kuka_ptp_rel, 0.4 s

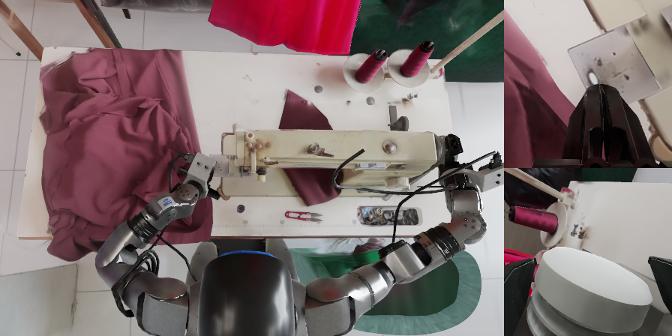R joints -37 -62 -48 49 80 55 -25, 313 -481 175, 78 -33 -54, -63 -37 -68, 82. L joints -33 52 -36 -19 -75 45 33, 291 85 12, 59 -33 -74, -44 -90 5, 0. Camera 130 28 859, 20 -6 -98, 0 -100 7

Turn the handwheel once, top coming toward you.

R: PTP_REL {A1 8.63, A2 5.14, A3 -7.41, A4 -12.11, A5 5.67, A6 1.63, A7 -5.59}
L: PTP_REL {A1 0.20, A2 0.17, A3 0.09, A4 0.04, A5 0.16, A6 -0.33, A7 -0.57}
